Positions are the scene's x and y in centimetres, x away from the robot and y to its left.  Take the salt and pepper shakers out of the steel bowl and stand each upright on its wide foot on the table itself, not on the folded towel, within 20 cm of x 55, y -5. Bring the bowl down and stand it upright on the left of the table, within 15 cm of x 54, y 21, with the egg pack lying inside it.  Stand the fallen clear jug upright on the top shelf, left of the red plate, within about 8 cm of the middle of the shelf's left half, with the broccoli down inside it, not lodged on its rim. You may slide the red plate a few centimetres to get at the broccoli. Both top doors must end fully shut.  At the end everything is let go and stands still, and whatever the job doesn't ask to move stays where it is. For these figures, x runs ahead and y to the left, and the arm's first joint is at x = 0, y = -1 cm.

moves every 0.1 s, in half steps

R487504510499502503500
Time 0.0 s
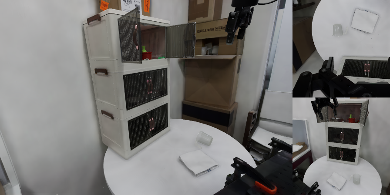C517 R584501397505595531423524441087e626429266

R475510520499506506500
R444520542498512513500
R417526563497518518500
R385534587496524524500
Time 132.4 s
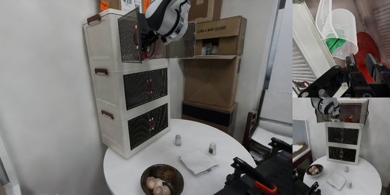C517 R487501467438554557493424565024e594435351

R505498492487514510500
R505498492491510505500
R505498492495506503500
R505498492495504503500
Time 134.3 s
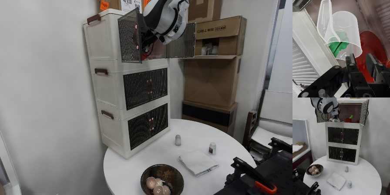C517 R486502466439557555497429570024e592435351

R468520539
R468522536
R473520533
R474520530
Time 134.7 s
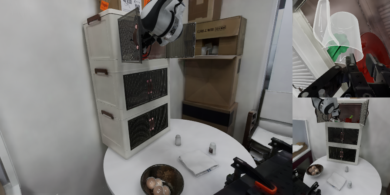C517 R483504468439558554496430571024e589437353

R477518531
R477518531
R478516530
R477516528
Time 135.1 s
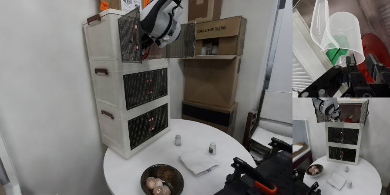C517 R482506470439558554497430571024e587439354

R477518528
R479516527
R482514525
R486512523
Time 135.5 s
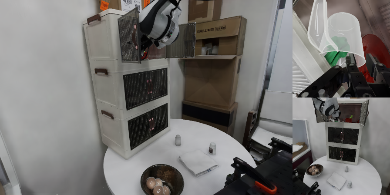C517 R480507471439558554497430571024e586441355

R489510521
R490510518
R492508517501498497476
R493506511502498499476
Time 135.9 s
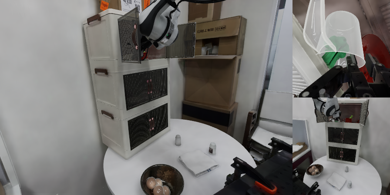C517 R479508473439558554496430571016e585442357

R495504508500498500478
R497500502500498500488
R499502498500498500493
R500502496500500500493
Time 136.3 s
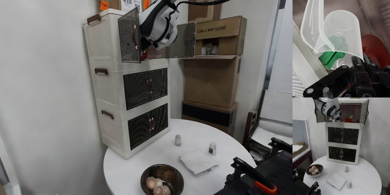C517 R479508474439558554495430571006e585443358

R501502494500500500493
R501502494
R501502494
R501502494
R501502494
R501502494
R502502496
R502502496
R503502498
R503502498
R503502498
R503502498
R503502498
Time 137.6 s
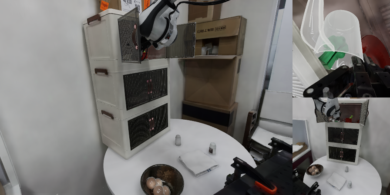C517 R478508474438558554495429571006e585443358

R500492500506494499493
R495482503512490497493
R489466509523482495493
R484452517532476494493
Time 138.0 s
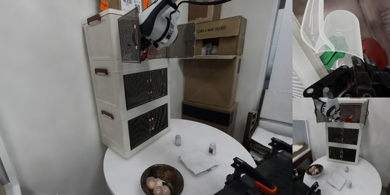C517 R478507473437557553492427568006e586443358

R480448521538474493493
R480448524542472493493
R479456523544472492493
R476462522546472491493
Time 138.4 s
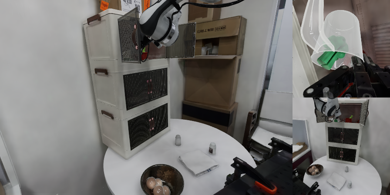C517 R475501472431550553478416550006e591445362

R476466522546474491493
R475468520546474491493
R475466520547474492493
R476464522547474492493
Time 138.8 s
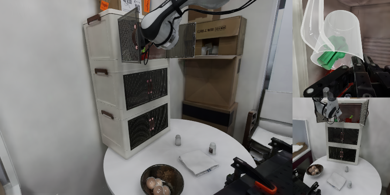C517 R471499471427543553467410529006e594449366

R478464525547474492493
R479464527547474492493
R478464530547474492493
R478466530547474492493
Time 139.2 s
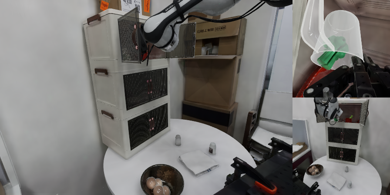C517 R468496469421537550460409504006e598454370

R481468530547474492493
R483472529546476491493
R486478530545476489493
R489482528544476487493
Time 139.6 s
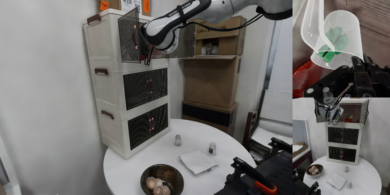C517 R465493469416531545456412479006e602461375

R492486526543476483493
R500492526542478481493
R504496526541480479493
R506500525539482479493
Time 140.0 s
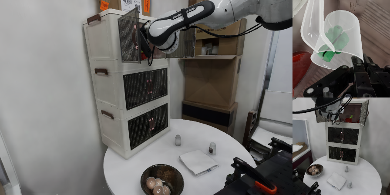C517 R463492467414530540453423457006e605467378

R506500525533486482493
R506500525528490485493
R505500527520494490493
R505502527512498493493
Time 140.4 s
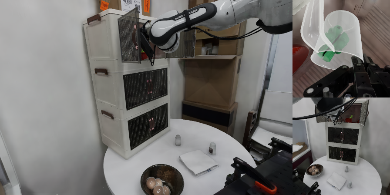C517 R463492467413530539452431446006e607469379

R506502529509500495493
R507500531507500496493
R507500531505502497493
R505500527
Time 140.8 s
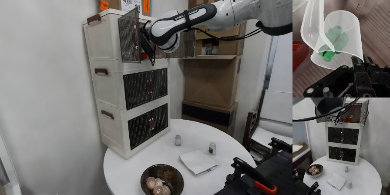C517 R464492469413531539451433444006e607470379

R503502520
R498502508
R494500501
R493498497
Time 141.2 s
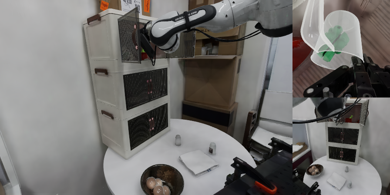C517 R465492471413530540451433444006e607471380

R496498498
hold
hold
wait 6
R503502498506496494494
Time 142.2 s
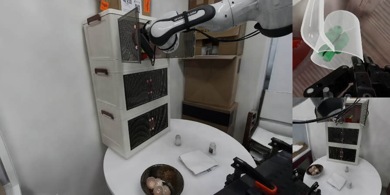C517 R464492470413530540451433444006e607471380

R501502494513492490494
R501502490523486484494
R502500487531482481494
R502498485536478478494
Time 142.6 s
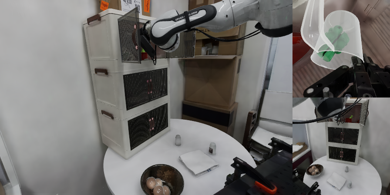C517 R464493470414534538449444435006e608471380

R502498485539476479494
R501500483539474479494
R499500484539474479494
R499498484539474479494
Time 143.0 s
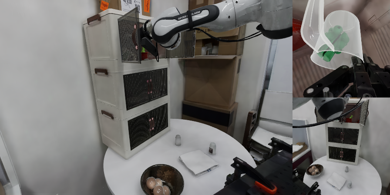C517 R465494468414538535451465420006e610472380

R499498484540474480494
R498498482539474479494
R500500481539474479494
R501506478533474477494
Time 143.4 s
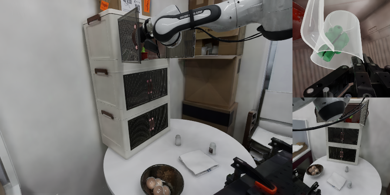C517 R465495466416543532458486410006e611473381

R501512476529474475494
R501518471525476475494
R501520471520480476494
R500516474516484481494
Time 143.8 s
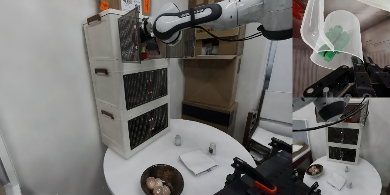C517 R465499463418550529467501406006e612473381

R500514474513486483494
R500510474511488484494
R500508474509488485494
R500504477510490487494
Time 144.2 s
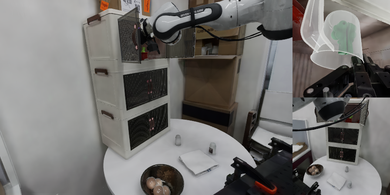C517 R465502461421554527472507404006e611473380

R500506477509490485494
R501510476509490485494
R501510478507492489494
R503508482504494491494
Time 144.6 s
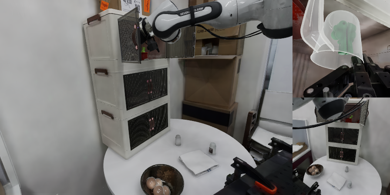C517 R465503460422557527475511404006e611472380

R502506485503496493494
R502506485503496493494
R502506485503496493494
R502506485503496493494
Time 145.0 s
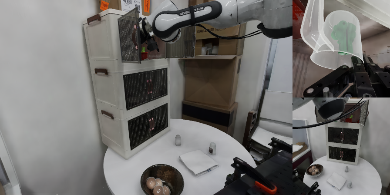C517 R465503460422557527476512404006e611471380

R503506486
R503506489
R505504492
R505504497
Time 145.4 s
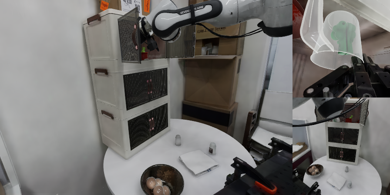C517 R465503458423559526477513404006e611470380

R504504500
R503502501
R504502502
hold
